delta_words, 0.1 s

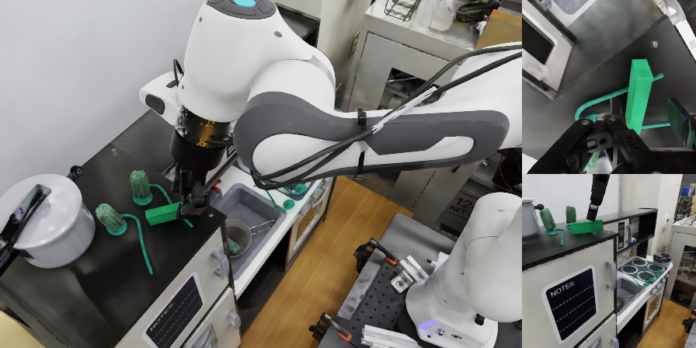R -130 546 343, -33 94 -10, 26 -1 -96, 48. Camera 964, 0 81 59, 100 0 0

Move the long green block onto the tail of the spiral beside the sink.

R left 1 down 12 away 1 tipleft 1 close 1
